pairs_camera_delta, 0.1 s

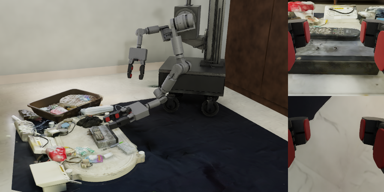R -86 -181 2785, -13 99 6, -91 -14 39, 106. L -249 186 1978, -88 35 -32, -42 -26 87, 106. Base. Camera 953, 0 -94 -34

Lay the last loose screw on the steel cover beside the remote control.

R: rotation rx=+0.0 ry=+0.0 rz=+0.1 grip=+1 | L: position x=+7 y=-3 z=+0 rotation rx=+0.4 ry=+0.2 rz=-0.8 | base forward=+0 left=+0 turn_left=+0.0
